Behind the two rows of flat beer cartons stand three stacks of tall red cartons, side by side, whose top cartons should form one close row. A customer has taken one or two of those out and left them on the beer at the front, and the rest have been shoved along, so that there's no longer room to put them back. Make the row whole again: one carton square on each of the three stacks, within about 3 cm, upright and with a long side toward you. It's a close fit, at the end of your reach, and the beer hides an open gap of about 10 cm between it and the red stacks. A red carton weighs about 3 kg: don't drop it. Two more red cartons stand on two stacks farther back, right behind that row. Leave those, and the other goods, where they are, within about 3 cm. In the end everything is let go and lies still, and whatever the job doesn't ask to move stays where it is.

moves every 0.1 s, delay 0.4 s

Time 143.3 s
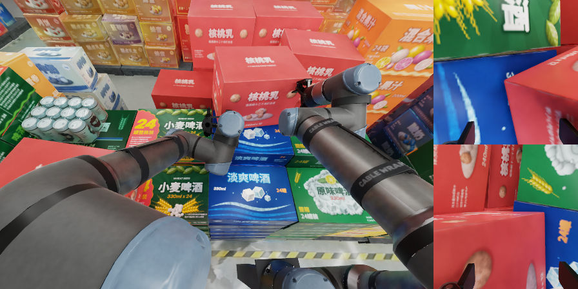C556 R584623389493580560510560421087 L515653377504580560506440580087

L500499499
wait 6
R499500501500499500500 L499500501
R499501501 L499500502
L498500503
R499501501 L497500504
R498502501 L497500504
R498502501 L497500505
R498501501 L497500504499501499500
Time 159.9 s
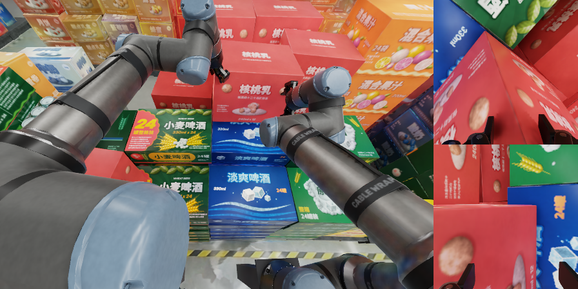C556 R571625387501580560499560420087 L503604404517588545433477570050

L494510499
L494511499
L494511497498500498490
L495510497
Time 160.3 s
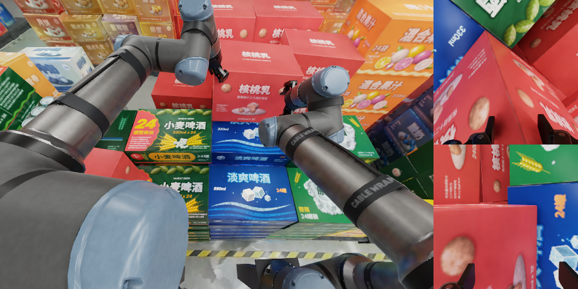C556 R571624387501580560499560420087 L502605404518587545433477570048

L500500500500500500490
L500500500500500500460
L500500500500500500460
L500500500500500500460
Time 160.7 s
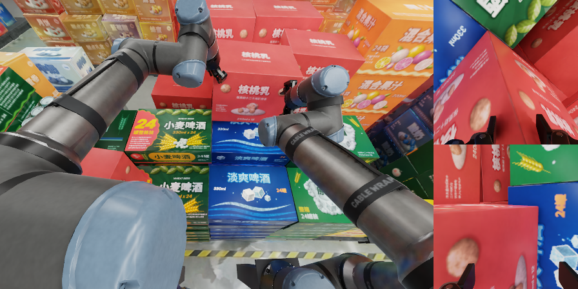C556 R571624387501580560499560420087 L501606404520587545432478570045

hold
hold
hold
hold
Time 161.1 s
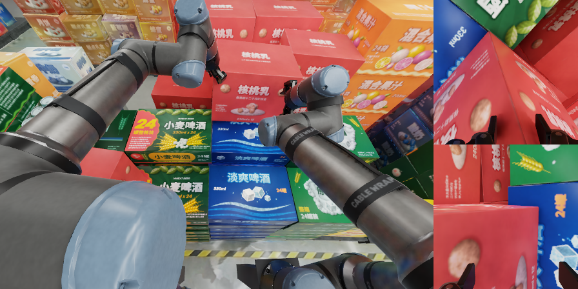C556 R571624387501580560499560420087 L501606404520587545432479570044

hold
L500500500500500500540
L500500500500500500540
L500500500500500500540
L500500500500500500540
L500500500500500500540
L500499500500500500529
L500499500500500500515
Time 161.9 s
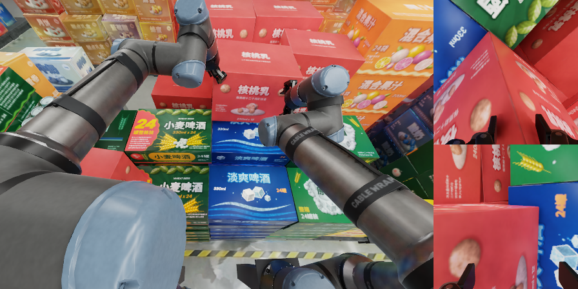C556 R571624387501580560499560420087 L501606404520587545432479570044

hold
hold
hold
hold
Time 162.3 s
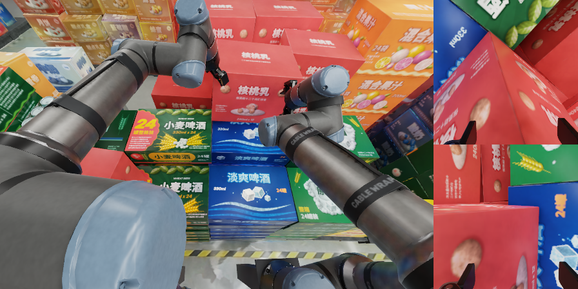C556 R571624387501580560499560420087 L501606404520587545432479570084

hold
hold
hold
hold
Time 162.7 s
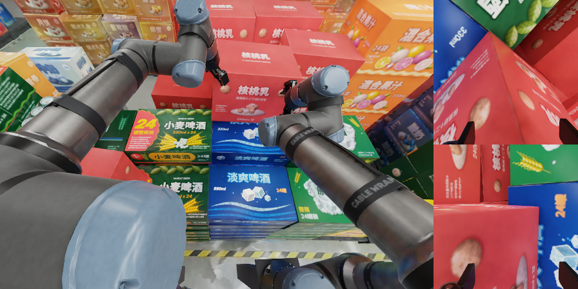C556 R571624387501580560499560420087 L501606404520587545432479570087

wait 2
L496501496
L491502492
L485506485502501502500
L479509480503501504500
L474518473505503509500
L471525468507504513500
L473533464508507517500
L477539462509510520500
L488543461509514521500
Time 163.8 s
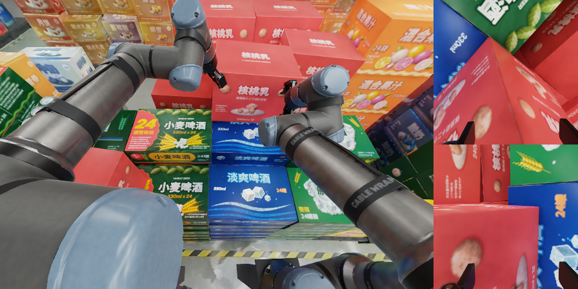C556 R571624387501580560499560420087 L498607401519587546433477571087

L497545462508517522500
L509544465507521520500
L518543469506524519500
L526540475505527517500
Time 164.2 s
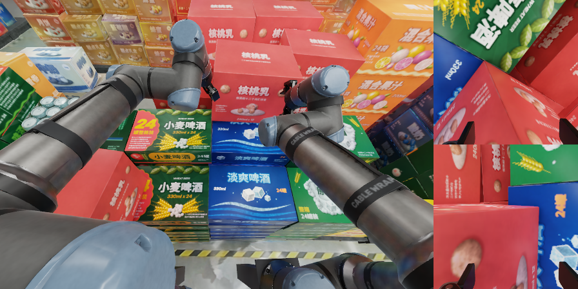C556 R571624387501580560499560420087 L492615393510586550440465572087

L531539481504528515500
R501500500 L532538487504529514500
R502501500 L532539492504529514500
R503501500 L529538497505528513500
